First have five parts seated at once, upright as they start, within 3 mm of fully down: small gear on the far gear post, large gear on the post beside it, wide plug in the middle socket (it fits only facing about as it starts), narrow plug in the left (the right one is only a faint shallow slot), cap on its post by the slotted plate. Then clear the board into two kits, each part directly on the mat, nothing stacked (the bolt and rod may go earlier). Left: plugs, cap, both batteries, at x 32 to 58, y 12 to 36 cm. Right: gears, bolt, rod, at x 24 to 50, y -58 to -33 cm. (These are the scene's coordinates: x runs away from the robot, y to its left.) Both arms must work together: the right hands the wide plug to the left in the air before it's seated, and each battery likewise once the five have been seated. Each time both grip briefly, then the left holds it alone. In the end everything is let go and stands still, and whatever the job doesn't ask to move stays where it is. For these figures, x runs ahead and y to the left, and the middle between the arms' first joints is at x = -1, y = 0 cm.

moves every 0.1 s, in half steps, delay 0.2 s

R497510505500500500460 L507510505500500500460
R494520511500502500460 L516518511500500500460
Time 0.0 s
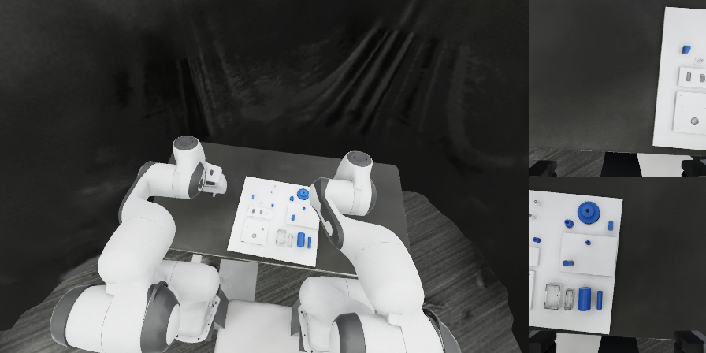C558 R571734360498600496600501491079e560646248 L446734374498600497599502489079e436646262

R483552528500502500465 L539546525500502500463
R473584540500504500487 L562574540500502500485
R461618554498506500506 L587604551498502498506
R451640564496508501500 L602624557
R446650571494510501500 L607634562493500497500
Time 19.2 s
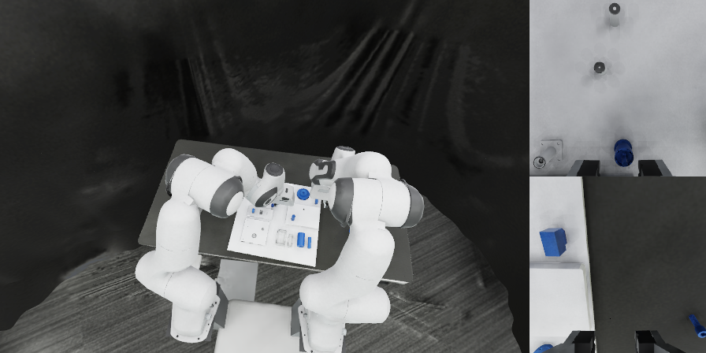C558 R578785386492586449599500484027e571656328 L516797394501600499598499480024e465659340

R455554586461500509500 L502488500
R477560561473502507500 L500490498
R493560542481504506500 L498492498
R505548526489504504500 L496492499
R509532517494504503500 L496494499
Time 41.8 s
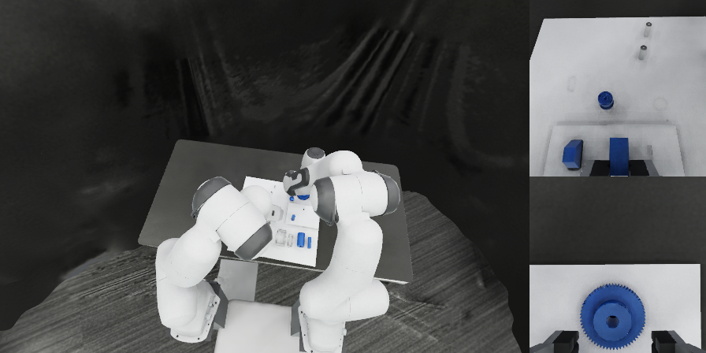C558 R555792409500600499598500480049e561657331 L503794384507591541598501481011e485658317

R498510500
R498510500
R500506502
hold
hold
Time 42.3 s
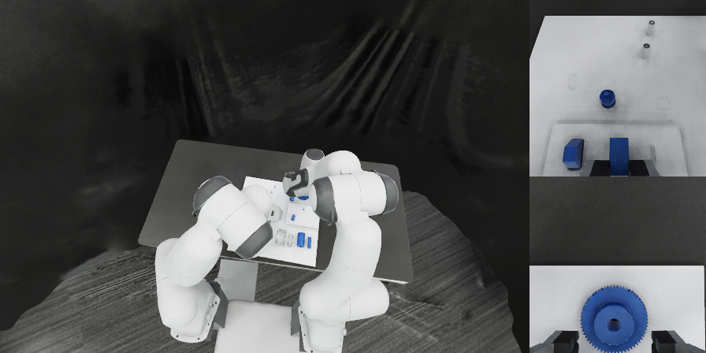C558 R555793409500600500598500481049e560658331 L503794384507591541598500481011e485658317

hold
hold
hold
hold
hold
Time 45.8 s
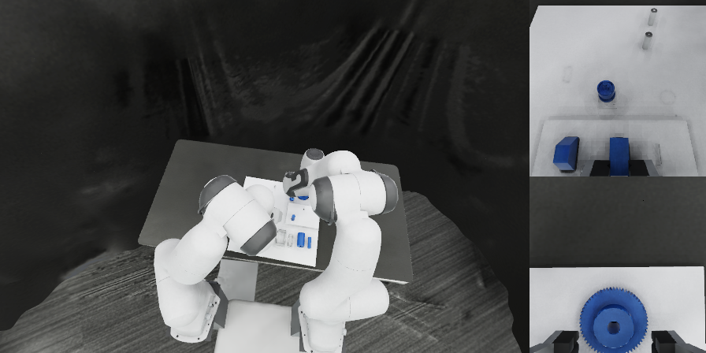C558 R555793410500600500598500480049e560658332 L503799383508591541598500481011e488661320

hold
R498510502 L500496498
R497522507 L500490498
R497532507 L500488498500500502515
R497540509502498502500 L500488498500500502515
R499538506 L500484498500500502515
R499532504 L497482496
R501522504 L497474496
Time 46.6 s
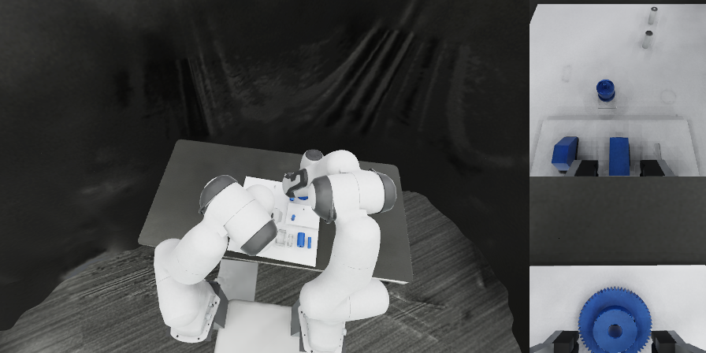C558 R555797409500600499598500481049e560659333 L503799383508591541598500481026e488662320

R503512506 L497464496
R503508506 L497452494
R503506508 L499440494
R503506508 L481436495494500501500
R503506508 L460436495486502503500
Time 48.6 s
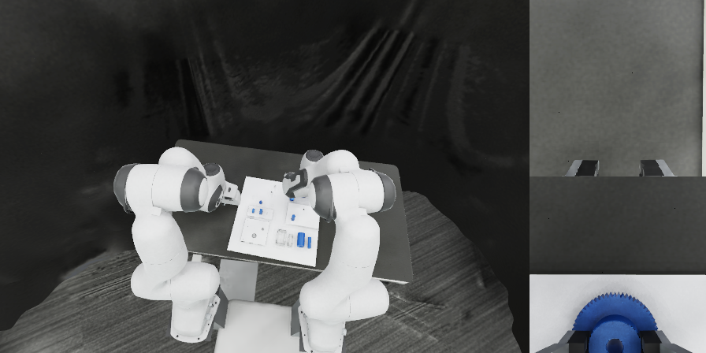C558 R554794412499600502598501481033e560659333 L456794393500600501598500482025e442649332

R385464482 L500480498
R361474483496504499490 L500480498
R349480487495504497490 L500482498
R360486491495504497490 L498486498
R371492497495504497490 L495494497
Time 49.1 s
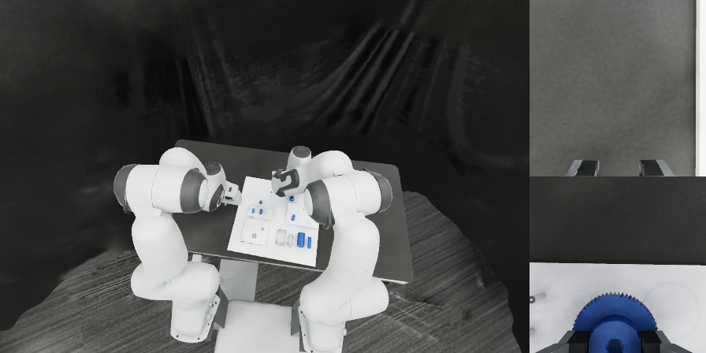C558 R531788411498600502598502483033e554657330 L457792394500600500598500481025e443649331

R413510500497504496490 L495500495
R445526502497506496490 L495504493
R478532502497506494490 L497506492
R496532503497506496490 L499504494
R501520504497506496490 L500504498
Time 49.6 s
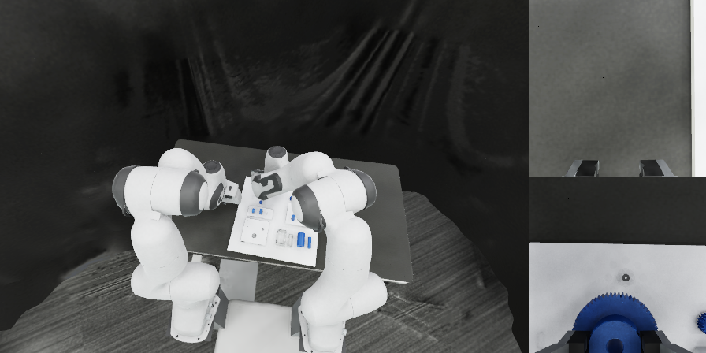C558 R516791410498600501599502483033e548659331 L457791393500600500598500480025e443648330

R503508504 L502502500
R503500504
R503496504
R502494502
R502496502
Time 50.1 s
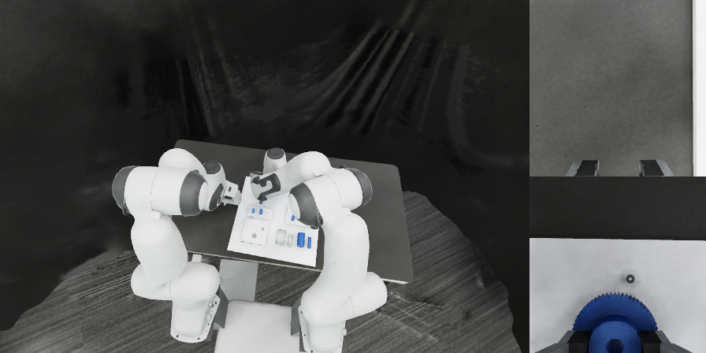C558 R516793410498600500598502483033e547661333 L456791393499600500598500480025e443648330

R502496500
R502496498
R499496496
R497496496
R499496496
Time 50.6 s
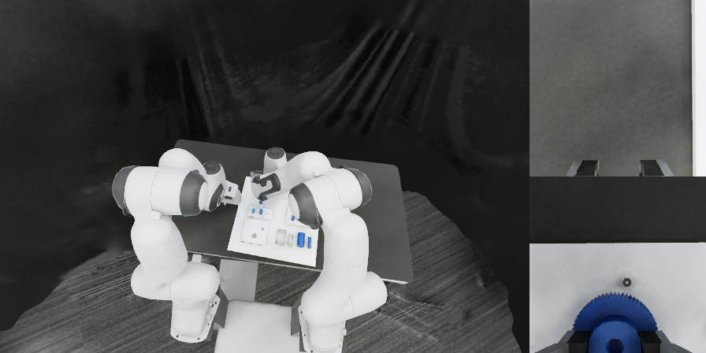C558 R516793411499600500598501480033e547661333 L457791393500600501598500480025e443648330

R500496498
R502496498
R502496500
hold
hold
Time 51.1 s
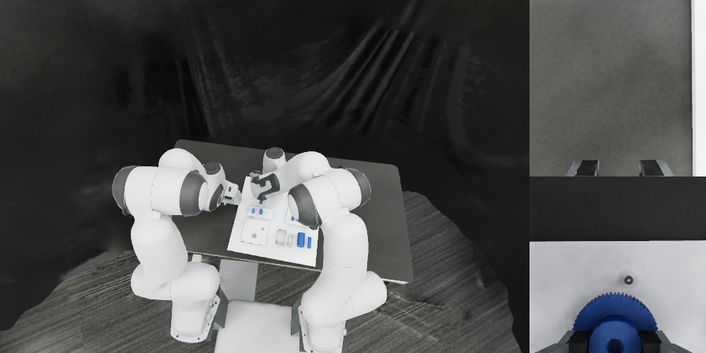C558 R516792411500600500598500480033e546661333 L457791393500600501598500480025e443648330

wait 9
R502506498
R501510496
R502514498
R500518500
R500522502
R498526502
R499528504
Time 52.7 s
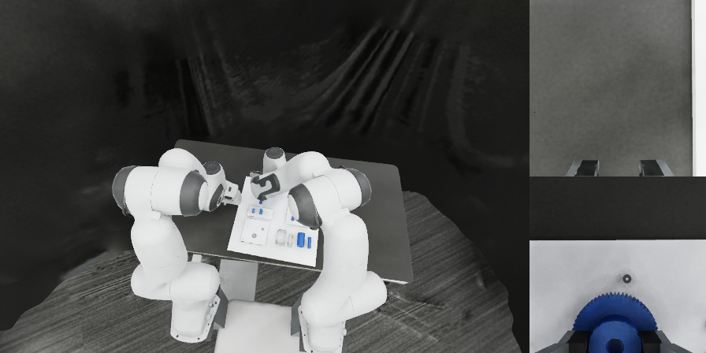C558 R516793410500600500598500480033e546661333 L457792393500600501598500480025e443648330

R499532504
R497534507
R496534511
R495530517
R494528521
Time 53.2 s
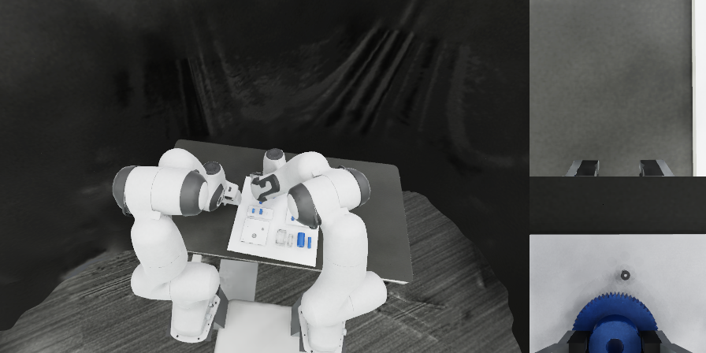C558 R516794409500600499598499481033e546662334 L457792393500600501598500480025e443648330

R492526524
R491526526
R492526526
R492528522
R495530515
R497530507
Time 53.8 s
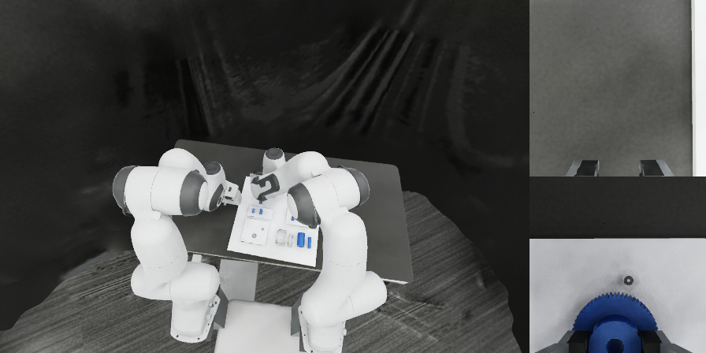C558 R516795411500600499598500481033e546663334 L457792393500600501598500480025e443648330

R497528505
R496528503
R498530498
R498528498
R498526498
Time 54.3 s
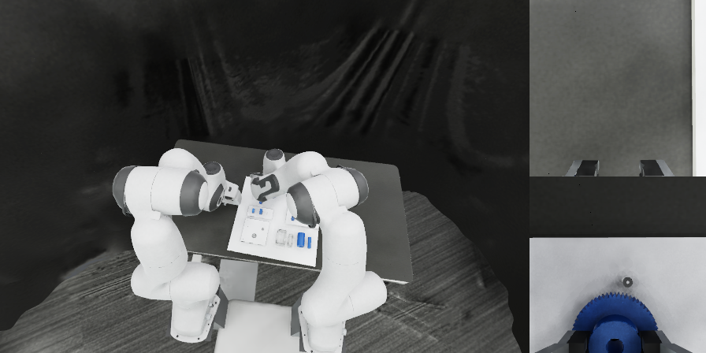C558 R516797411500600499598500481033e546664335 L457792393500600501598500481025e443648330

R498524498
R498522498
R498518498
R498514498
R498506498
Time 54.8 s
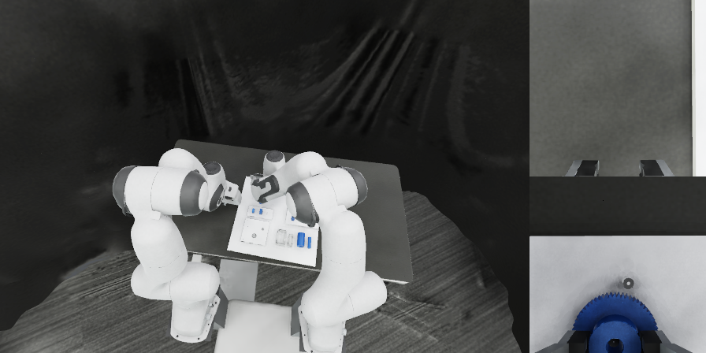C558 R516799411500600500598500481033e545664336 L457792393500600501598500481025e443648330

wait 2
R498498500
R498494500
R498492500500500500516
R498492500500500500516
R498488498500500500515
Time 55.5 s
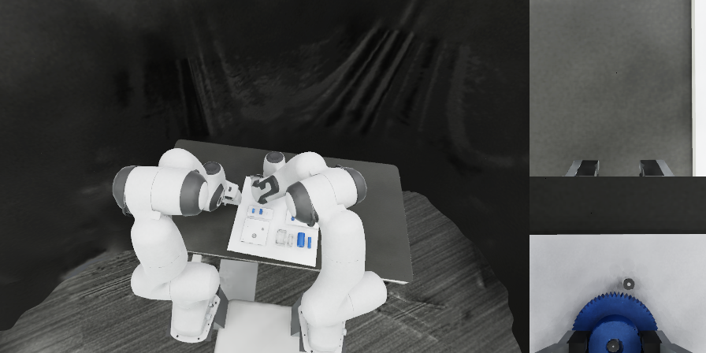C558 R516799411500600500598500481034e545665336 L457792393500600501598500481025e443648330

R500484498
R502474502
R503462504
R503446504
R503432504
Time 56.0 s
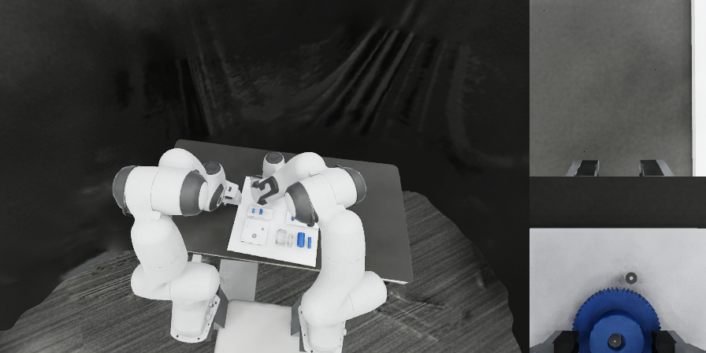C558 R516799410500600500598500481049e545664335 L457792393500600501598500481025e443648330

R527428493
R552430484
R596444470
R631458462
R637476461500498502482
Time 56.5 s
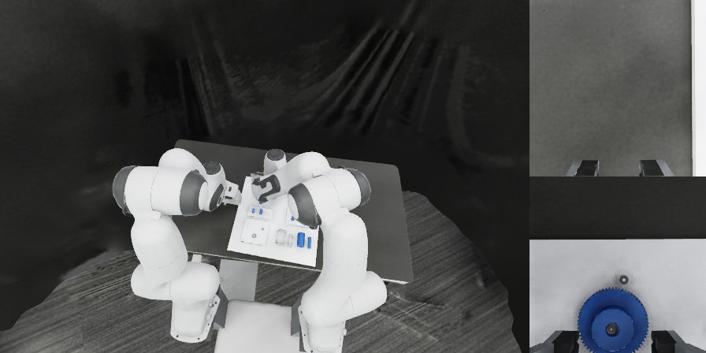C558 R520793409500600501598500480049e548661333 L457792393500600501598500481025e443648330

R624488465500498502482
R579500475
R540506485503496504508
R511498494503496504500
R500492500
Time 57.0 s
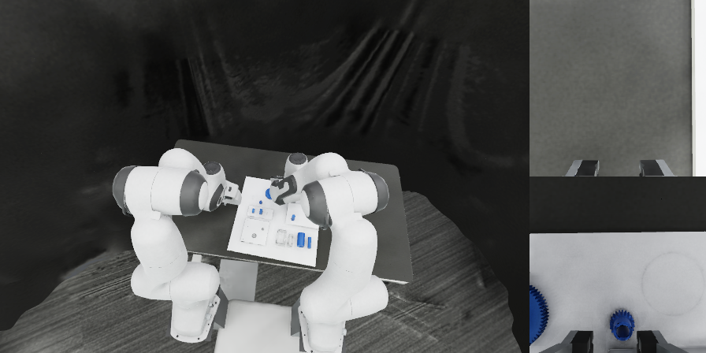C558 R541795403501600499598499479029e555657330 L457792393500600501598500481025e443648330

R499490504
R499488506
R499488506
R499488506
R499490504
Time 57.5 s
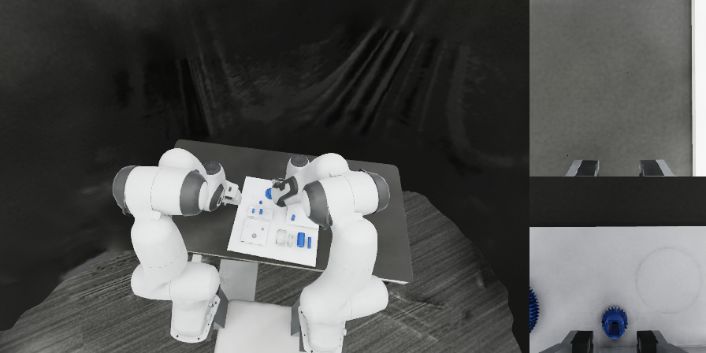C558 R541795403501600500598499481029e555657330 L457792393500600501598500481025e443648330

R501490504
R500490502
R500492502
hold
hold
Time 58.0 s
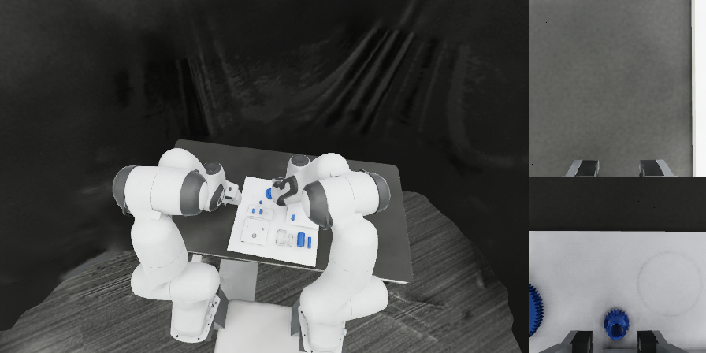C558 R540793404500600501598500481029e555657329 L457792393500600501598500481025e443648330

hold
R501502496
R501502496
hold
hold
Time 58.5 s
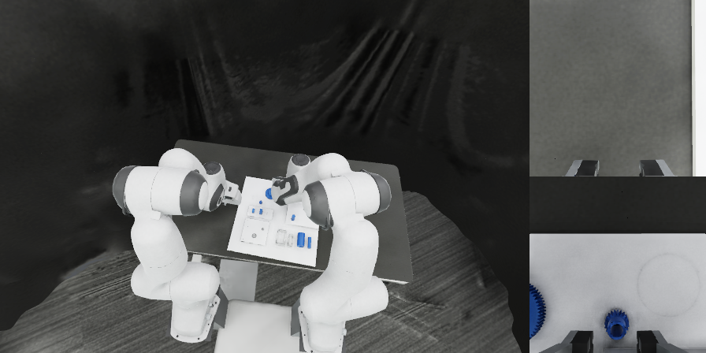C558 R541793404500600501598501481029e555656329 L457792393500600501598500481025e443648330

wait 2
R498512502
R499524506
R499532506
R499542506
R499542506
R499540506
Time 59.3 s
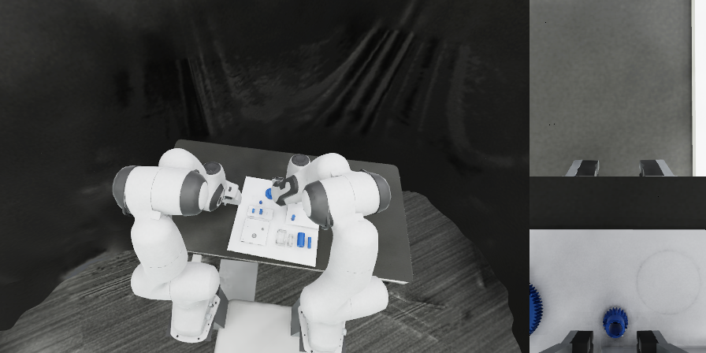C558 R541795403500600499598500481029e555657330 L457792393500600501598500481025e443648330

R500530510
R498522513
R499516514
R499514514
R499514514
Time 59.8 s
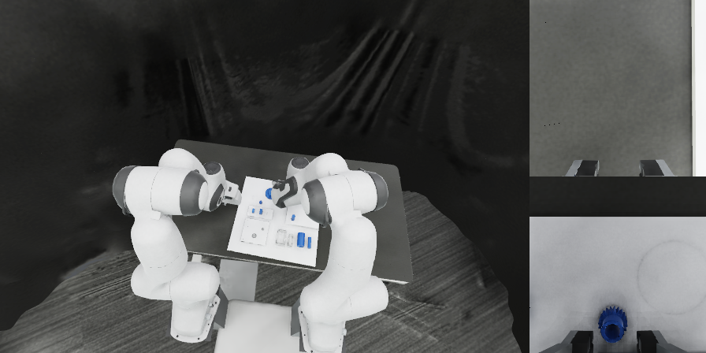C558 R541798402500600499598500481029e555659332 L457792393500600501598500481025e443648330

R499514514
R498514513
R500512510
R501508506500500500477
R501504504500500500477
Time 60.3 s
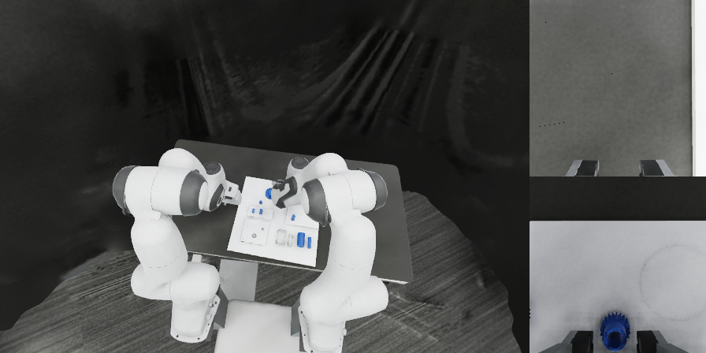C558 R540799403499600500598501481029e555659333 L457792393500600501598500481025e443648330

R502500502500500500491
R502500500500500500492
R502500498500500500492
R502500498500500500492
R503496495
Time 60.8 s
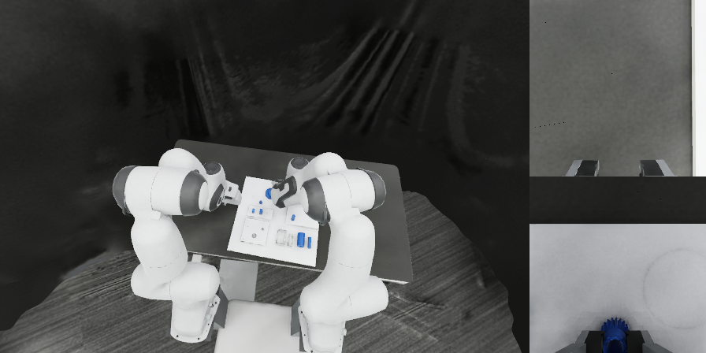C558 R540800404499600500598501481015e555660333 L457792393500600501598500481025e443648330

R503494493
R503484493
R503476493
R494456499
R487438506
R453426531
R422422551
R396438568
R383458574
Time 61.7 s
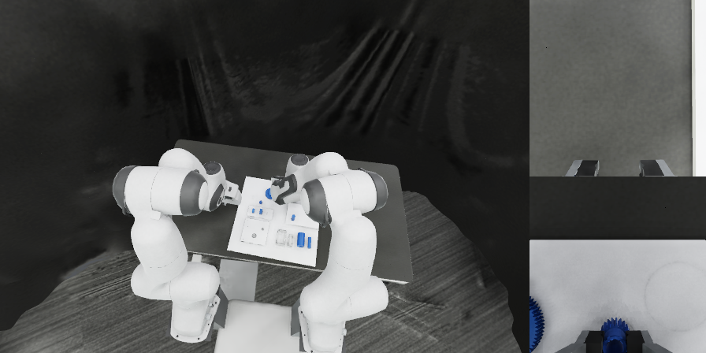C558 R537793409499600501598501482014e554659332 L457792393500600501598500481025e443648330

R407490558
R435520542496504499490
R465538523495506497490
R486540511495506497490
R493524505497506496490
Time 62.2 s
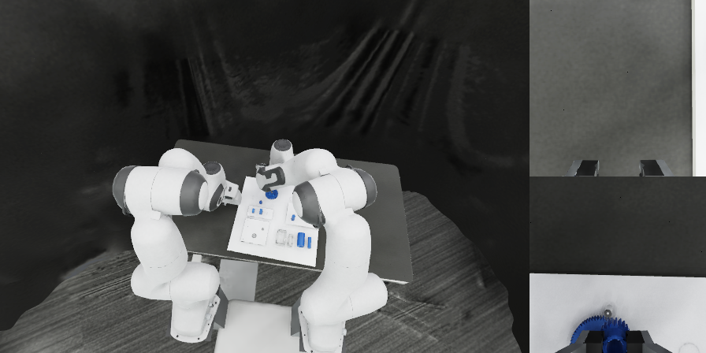C558 R522790419498600502599502483014e549661334 L457792393500600501598500481025e443648330

R494506503
R494494503
R494488503
R494488501
R496488501
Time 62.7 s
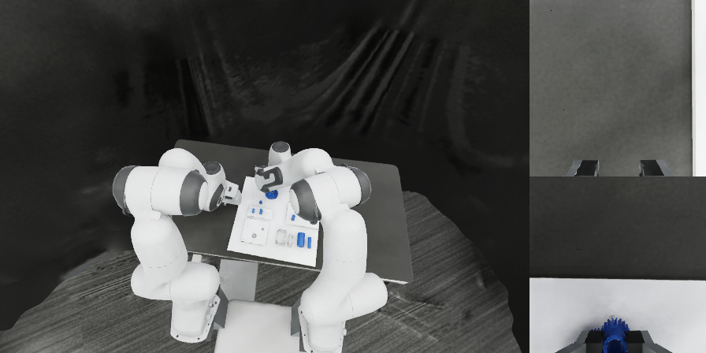C558 R521794420499600500598501482014e548665337 L457792393500600501598500481025e443648330

R496490499
R500492498
R502492498
R504494497
R506494497
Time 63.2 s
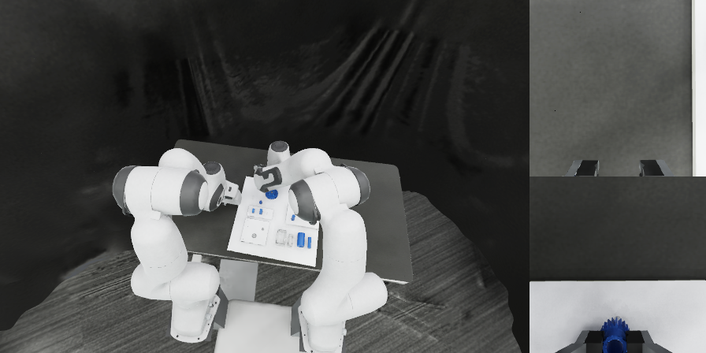C558 R520794420499600501598501480014e548665337 L457792393500600501598500481025e443648330

R503494495
R503496495
R501498496
R501500496
R501502496
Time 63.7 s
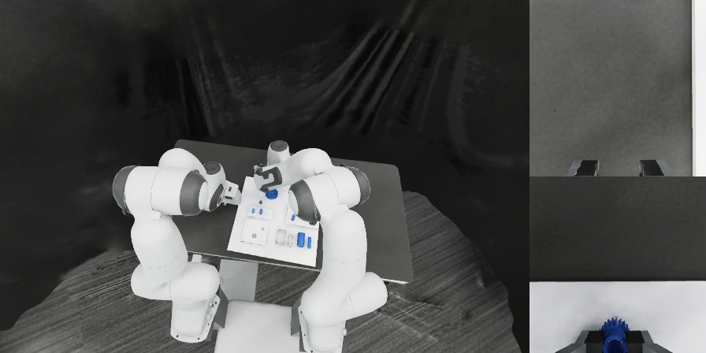C558 R521793420500600501598500480015e547665337 L457792393500600501598500481025e443648330

R501502496
hold
hold
hold
hold
hold
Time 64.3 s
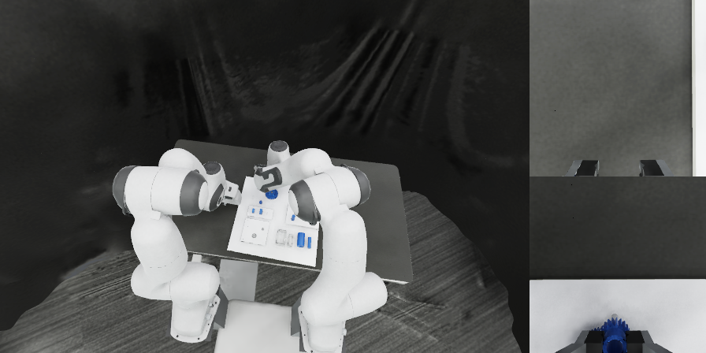C558 R521793419500600500598500481015e548664337 L457792393500600501598500481025e443648330

R500504500
R500508500
R498514500
R499518504
R497520505
R497524507
R497528509
R496530509
R496534511
